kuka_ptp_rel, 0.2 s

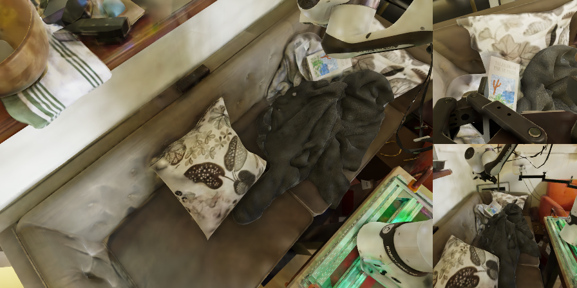R joints -39 28 16 -104 -74 121 -50, 558 -431 510, -11 -78 -62, -96 24 -13, 87. Camera 322 371 1122, 29 -26 -92, -66 -75 0

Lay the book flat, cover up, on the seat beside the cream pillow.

PTP_REL {A1 -4.37, A2 8.51, A3 3.33, A4 5.51, A5 -6.15, A6 3.18, A7 -3.37}
